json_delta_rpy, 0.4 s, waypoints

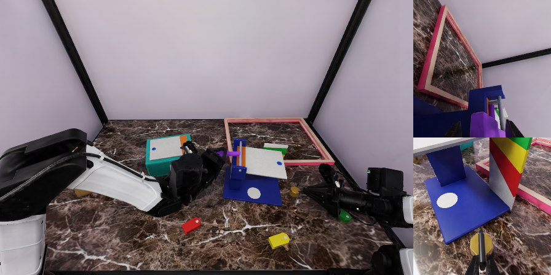R 241 -325 68, 57 70 -43, 76 -65 -5, 6. L 321 -42 156, 83 -55 -12, -4 -28 96, 42. Camera -89 1 581, 76 1 -65, 0 -100 -1

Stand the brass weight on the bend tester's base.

{"right": {"position": {"x": 2.5, "y": -9.0, "z": -15.7}, "rotation": {"roll": -1.5, "pitch": -2.2, "yaw": -4.0}, "grip": 0.00}, "left": {"position": {"x": -1.7, "y": -1.2, "z": -0.8}, "rotation": {"roll": -0.3, "pitch": 0.0, "yaw": -0.4}}}
